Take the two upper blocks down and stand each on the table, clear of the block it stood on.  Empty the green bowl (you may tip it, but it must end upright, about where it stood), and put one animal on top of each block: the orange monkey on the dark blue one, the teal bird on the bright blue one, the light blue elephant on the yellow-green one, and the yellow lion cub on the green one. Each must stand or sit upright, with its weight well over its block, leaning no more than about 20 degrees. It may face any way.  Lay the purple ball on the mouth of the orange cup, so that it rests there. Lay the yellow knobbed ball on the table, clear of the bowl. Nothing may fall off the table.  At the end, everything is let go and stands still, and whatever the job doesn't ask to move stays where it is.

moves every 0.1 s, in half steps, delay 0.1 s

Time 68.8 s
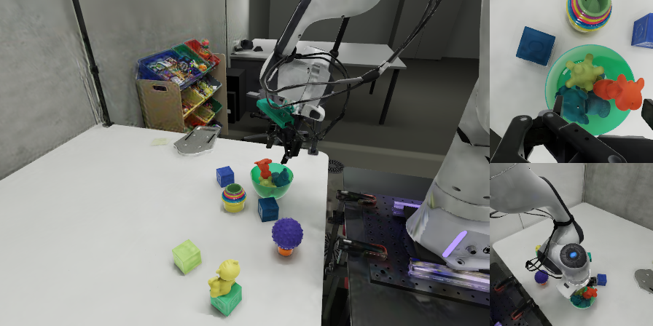C534 R526624445471596498452487587086e581473388

R483516535490502512500
R485514530491502511500
R488512525493502510500
R489510518494502508500
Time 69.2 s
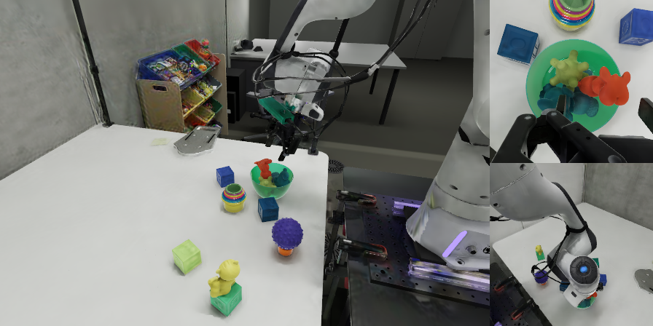C534 R525626452465594496455487588082e580475393

R491508514493500507500
R491506511493500507500
R491506511493500507500
R492506512495500507500
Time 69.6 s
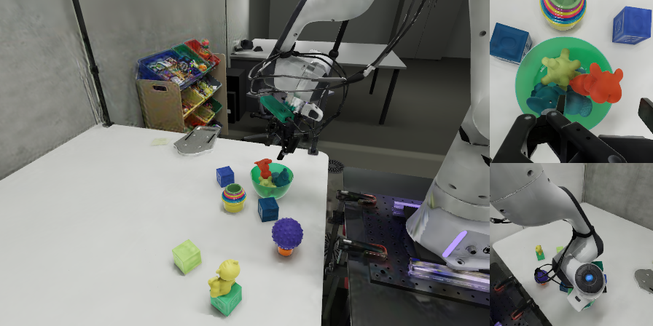C534 R525627455463593495456488589082e580477396

R493506507496500504500
R493504501
R492502494
R493500493
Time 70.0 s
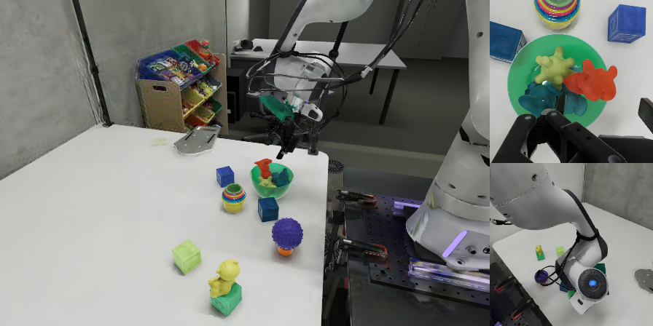C534 R525628457462592494457487589082e580478398

R495500491
R496500490
R498500491
R499500496
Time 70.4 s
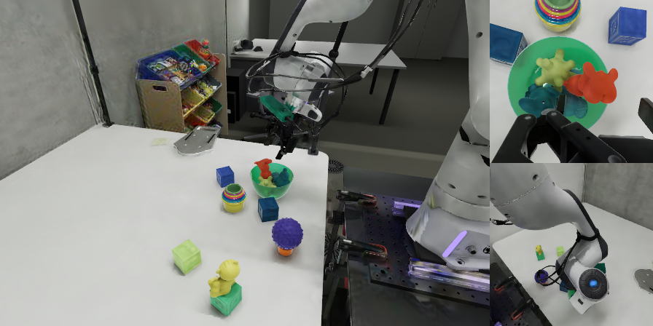C534 R524628456461592493456488589082e580478398

hold
hold
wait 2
R498512504488500508500
R494526508478500515500
